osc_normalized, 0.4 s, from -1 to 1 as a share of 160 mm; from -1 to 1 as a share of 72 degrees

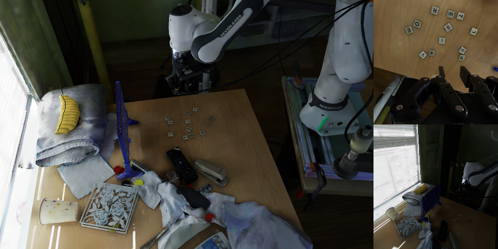R 549 -28 163, 0 0 -100, 84 54 0, 35. Camera 483 876 1020, 4 -65 -76, -100 -6 0

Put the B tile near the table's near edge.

[0.080, 0.053, -0.176, -0.001, -0.001, -0.095, 0.38]
